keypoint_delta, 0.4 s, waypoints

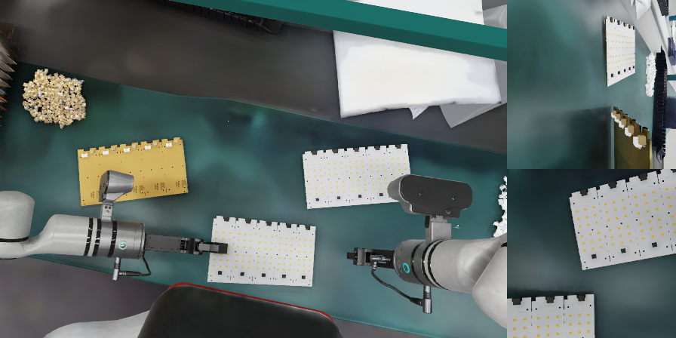R 179 733 -19, -22 97 2, 97 22 -8, 0. L -55 764 -5, 90 43 -8, 42 -91 -4, 2. Camera 849, 0 99 17, 100 0 0

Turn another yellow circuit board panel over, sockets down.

R500500500 L501503498499502498503494498
